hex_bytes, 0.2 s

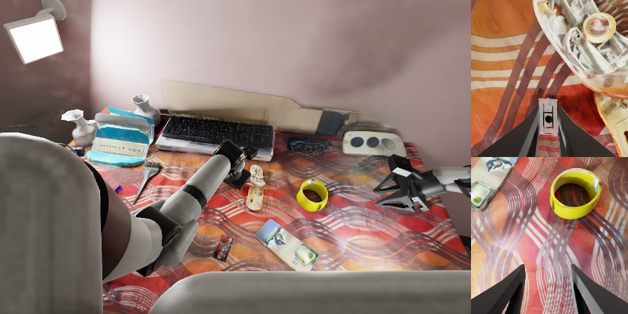R 387 525 355, -63 76 17, 26 0 97, 41. L 12 653 498, 22 94 27, 77 1 -64, 16. Base. Camera 667, 0 72 69, 100 0 0

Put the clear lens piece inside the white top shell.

8008008008008008008E17EF7F88018047F67FCE5C800800800
